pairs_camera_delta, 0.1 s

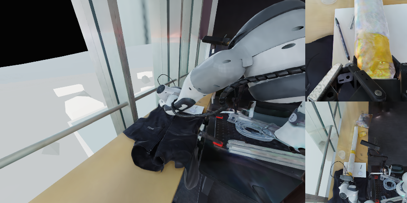R 225 50 826, 51 38 77, 76 22 -61, 60. Camera 467, -8 -91 -42

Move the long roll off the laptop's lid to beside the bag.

position x=-2 y=-23 z=-10 rotation rx=+0.2 ry=+0.1 rz=-0.1 grip=-40
